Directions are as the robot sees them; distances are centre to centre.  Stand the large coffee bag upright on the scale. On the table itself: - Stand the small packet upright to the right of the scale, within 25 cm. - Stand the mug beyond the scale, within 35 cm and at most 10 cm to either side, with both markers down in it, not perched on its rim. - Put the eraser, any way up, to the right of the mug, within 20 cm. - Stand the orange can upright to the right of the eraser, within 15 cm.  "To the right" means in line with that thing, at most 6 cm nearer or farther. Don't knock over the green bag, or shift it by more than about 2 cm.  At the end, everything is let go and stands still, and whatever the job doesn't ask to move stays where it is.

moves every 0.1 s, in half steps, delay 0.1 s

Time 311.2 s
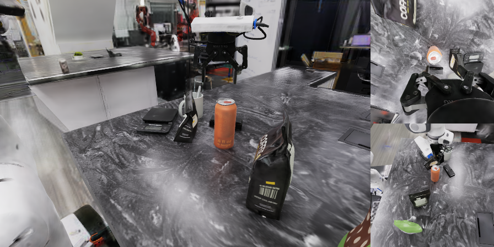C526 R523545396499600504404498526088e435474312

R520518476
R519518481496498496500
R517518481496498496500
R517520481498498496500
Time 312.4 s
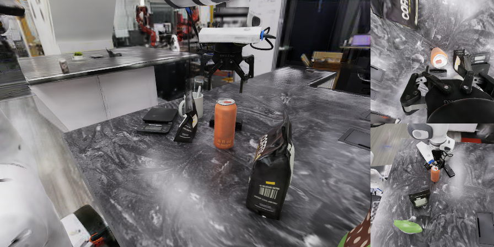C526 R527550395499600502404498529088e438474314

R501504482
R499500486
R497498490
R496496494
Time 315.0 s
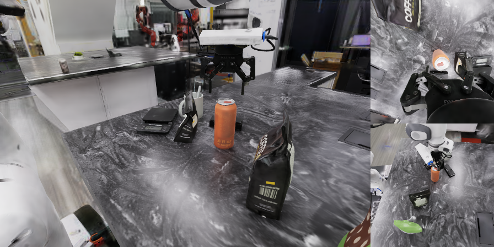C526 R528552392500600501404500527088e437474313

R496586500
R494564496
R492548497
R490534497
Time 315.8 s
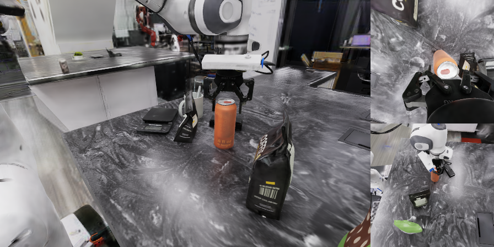C526 R529565393500600501404500527071e440475315

R490504497500500500460
R490504497500500500460
R490504497500500500460
R490504497
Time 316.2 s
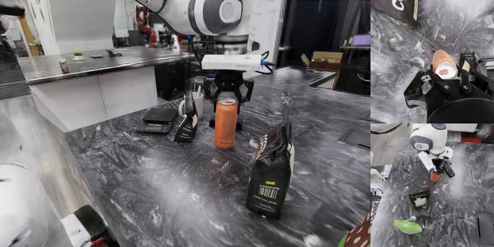C526 R529565393500600501404500527066e439475315

R490504497
R490504497
R490504497
R492492497
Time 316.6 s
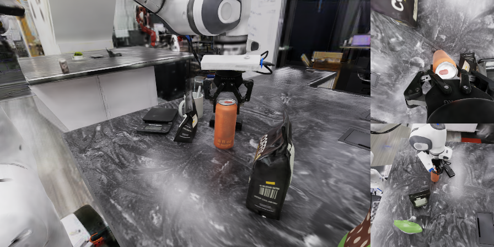C526 R528565393500600501404500527066e439475314

R494478498
R498456498
R498434498
R500436500
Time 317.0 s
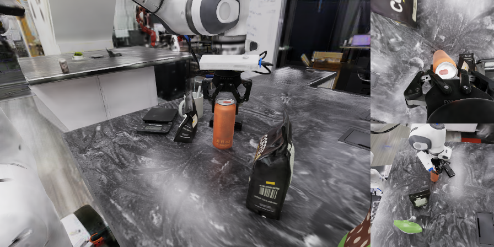C526 R527565392500600501404500527066e438474314

R502442502
R504456504
R506468504
R506472506
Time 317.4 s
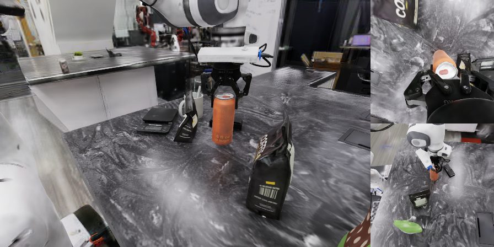C526 R527561392501600502404500527066e437474313

R508472505
R508476505
R508482505
R508492505
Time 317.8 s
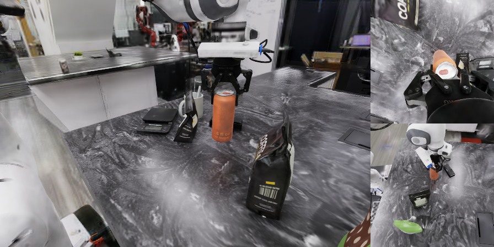C526 R527557392500600501404500527066e437474313

R506502504
R506506502
R502506502
hold
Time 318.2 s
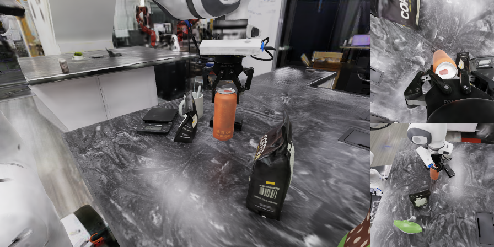C526 R528557392500600501404500527066e437474313

hold
hold
hold
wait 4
R506476502
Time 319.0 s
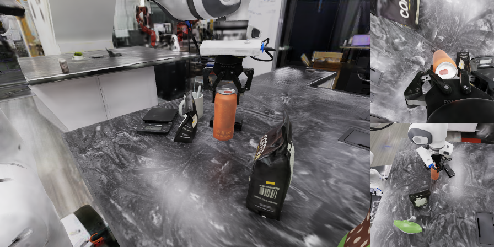C526 R528557393500600501404499527066e438474314

R512454505
R533442510500502498490
R551440516500504500490
R570458521498506500490
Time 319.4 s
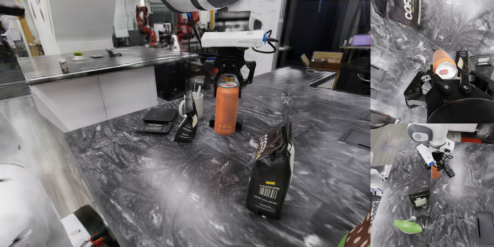C526 R529551393500600502404500528066e439475314

R584476526498508500490
R595498531498508502490
R599512533496510502490
R599524535496510502490
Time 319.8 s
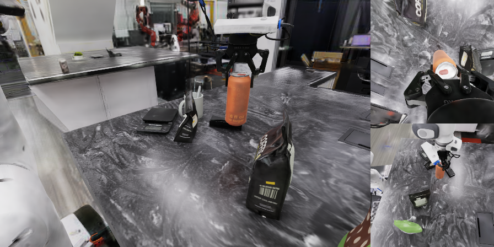C526 R539546396501600502405500532066e445476318

R597530535496510502490
R589540539498510502490
R583546542498508502490
R565554541498506502490
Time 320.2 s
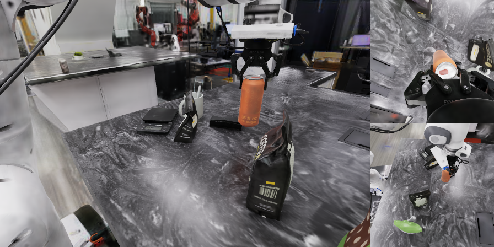C526 R550550401501600501407500536066e455481326

R549554538500506500490
R537550533
R526542528
R520534523
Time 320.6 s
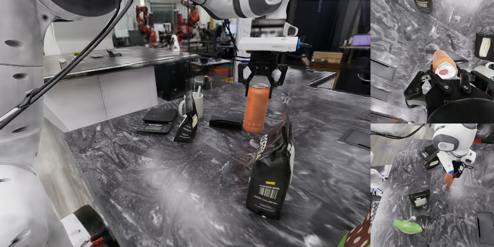C526 R556558405499600500408500539066e461486331

R515528519
R513526517
R511524515
R511526511
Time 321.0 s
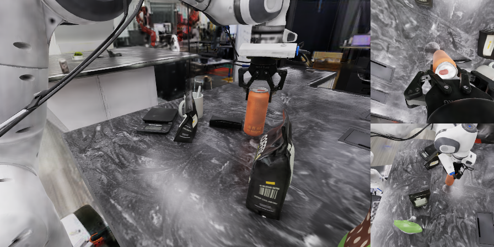C526 R557561406499600500408500539066e462487333

R509528509
R509530507
R507524508502500498522
R504520506502500498522
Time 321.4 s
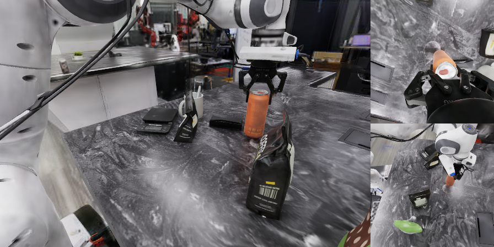C526 R557564407499600500408500539066e463487333

R504514506504500498522
R506514506504500498515
R504514504504500498507
R504514504
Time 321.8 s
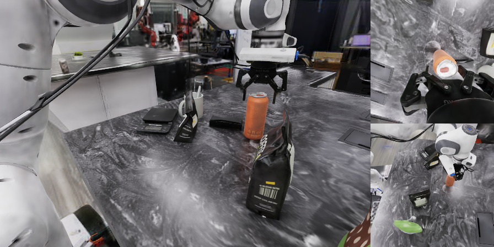C526 R558564407500600500408500539088e463487333

R502514502
R500512500
R498508500
hold
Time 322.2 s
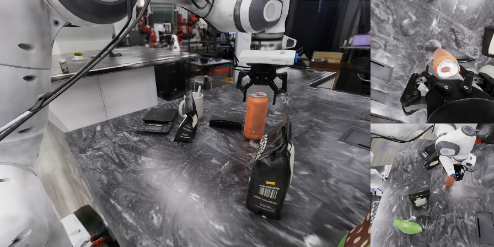C526 R558566408501600501408500539088e463487333

hold
hold
R500496498
R498496498
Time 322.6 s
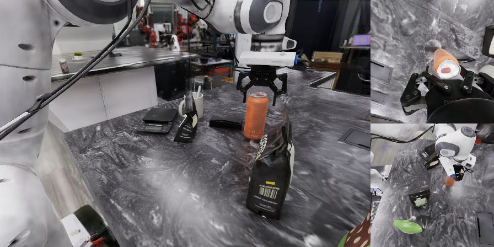C526 R558566408501600501408500539088e463487333

R498496500
R498496500
hold
hold
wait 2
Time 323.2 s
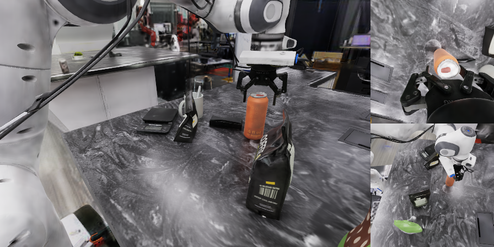C526 R558566408501600501408500539088e463487333

hold
R498472498
R498444498
R498414496
R497392492
R498394476
R497404462
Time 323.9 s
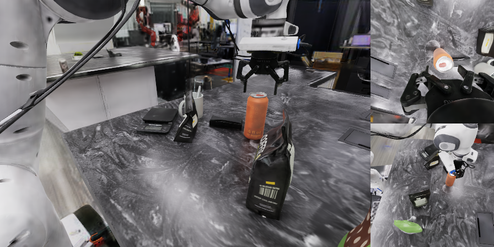C526 R557555407501600502408501540088e462486331

R496424444496500502495
R495440432496498502495
R492452422496498502480
R490462415496496502484
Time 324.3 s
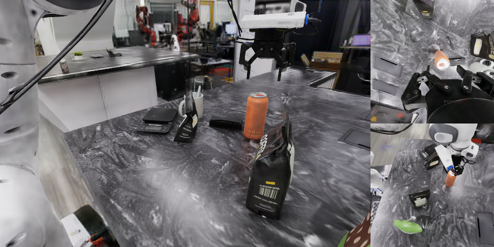C526 R557543400502600502409501541081e459483327

R483474409496496504470
R479480403496496504480
R475486402498496502483
R475488402498496502490
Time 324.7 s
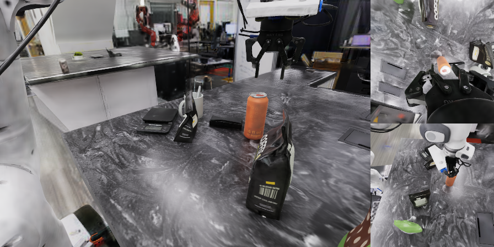C526 R556538388501600501409501542056e454480322

R473490402
R475492402
R477494401
R479496403
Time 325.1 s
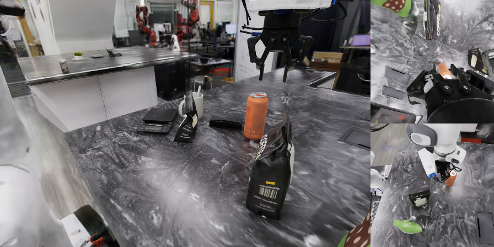C526 R553535374500600501409500542050e448477316

R481496403
R483498403498496498500
R485498403
R487498405
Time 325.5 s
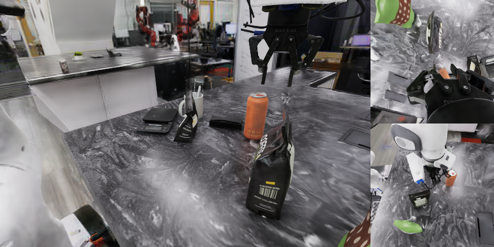C526 R549534361499600501410499543050e441475310

R493500428
R495502436
R498502444
R500504446
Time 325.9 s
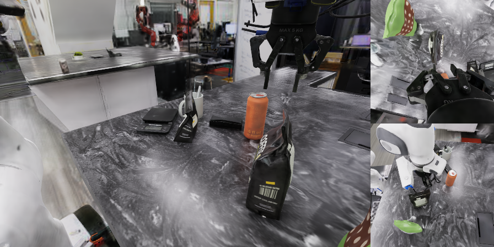C526 R547534350499600501410499543050e436474306

R502502452
R503502456
R505504462
R505504465
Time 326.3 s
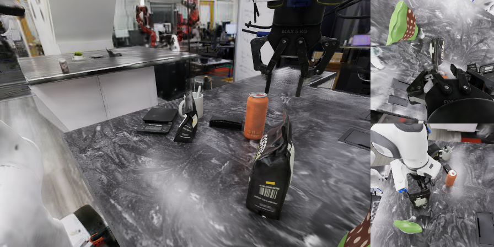C526 R546534345499600501410499543050e433473304

R508504467
R508504469
R508504469
R508502471
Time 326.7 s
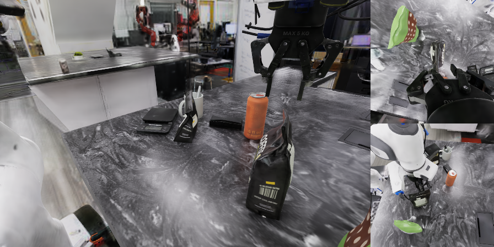C526 R545535341499600501410499543050e432473302

R510502477
R511500483
R513500487
R513500487
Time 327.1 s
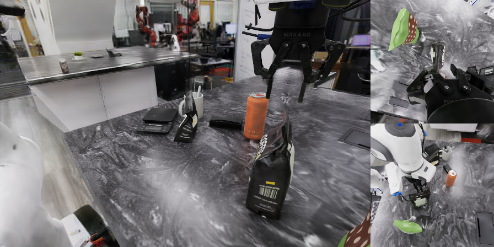C526 R545535340499600501410499543050e431473302

R513500487
R509500489
R508500493
hold
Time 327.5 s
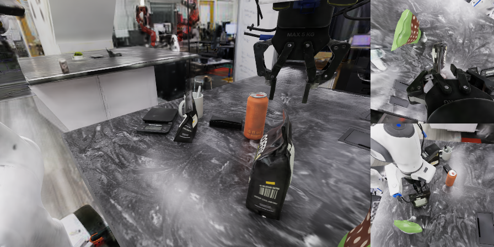C526 R546535338500600500409500541050e431473302

hold
R500500504
R500500504
hold
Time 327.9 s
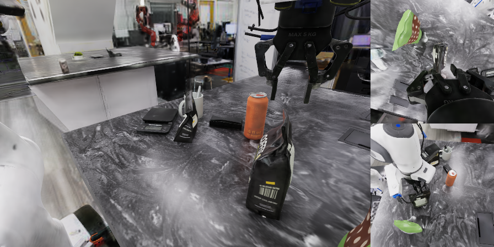C526 R546535338501600500409501541050e431473302

hold
hold
hold
R500520502
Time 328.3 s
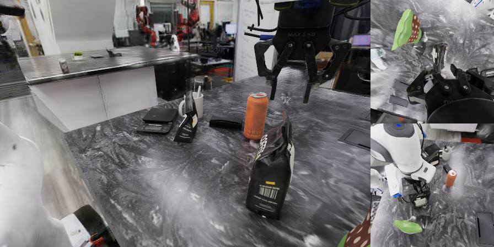C526 R546535338501600500409500541050e431473302

R500542502
R498562502
R498572500
R496570498
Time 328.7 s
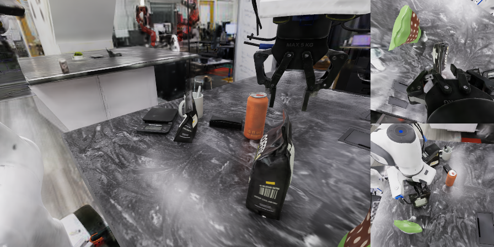C526 R546540338501600500409501540050e431473302

R496564498
R498548500
R498538500
R498522500500502502460
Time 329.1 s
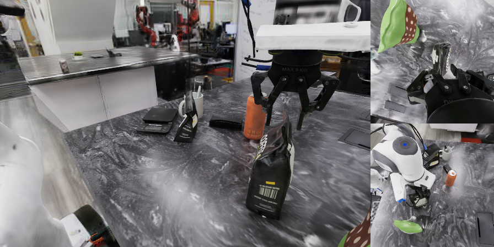C526 R546549338500600500408500540050e431473301

R500512500500502502460
R500504500500502500460
R502502502500502500462
R500502502500502500472
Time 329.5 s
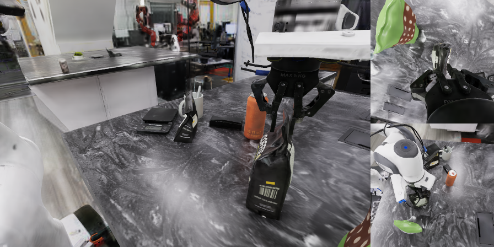C526 R546551338500600500409500540024e431473302

R500502500500502500481
R500502500500502500488
R500502500500502500489
R500502500500502500489
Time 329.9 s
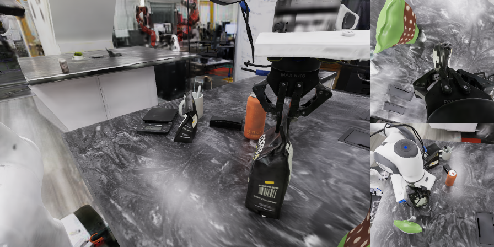C526 R546551338500600500409500540011e431473302

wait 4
R500490500
R500476500
R500454500
R500432500
R500434500
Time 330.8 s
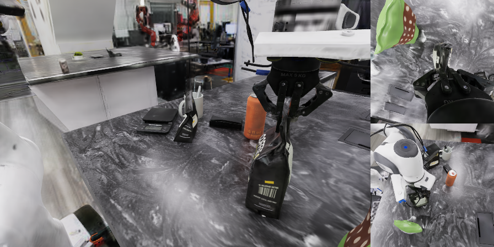C526 R546550338500600500409500541011e431473302

R498442500
R494456500
R492466501
R494474500
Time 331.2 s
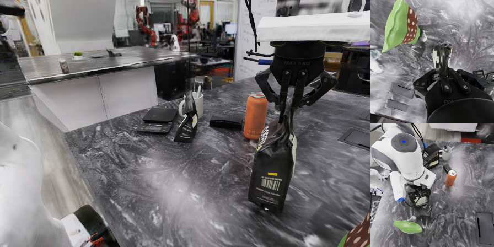C526 R547545338501600500409501541011e431473301

R496482500
R496492500
hold
hold
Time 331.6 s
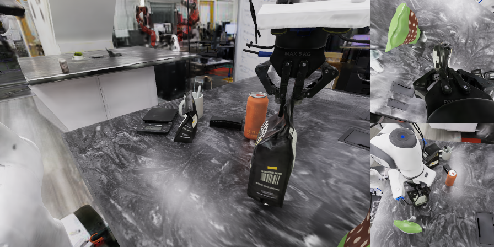C526 R546542338500600500409500541011e431473301

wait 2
R491486513
R484470525
R473452542
R466440555
R460434561
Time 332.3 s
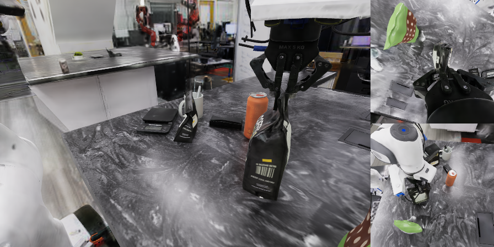C526 R543539342500600500409500541011e430473301

R459436563
R459440563
R461444565
R459446565
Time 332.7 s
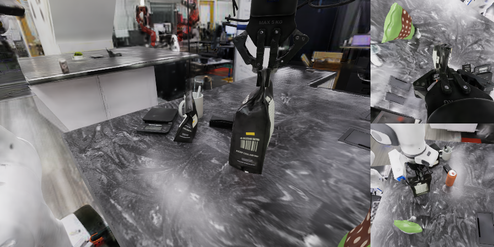C526 R537529351501600499409501541011e428473301

R459448567
R457448569
R455450574
R454452576
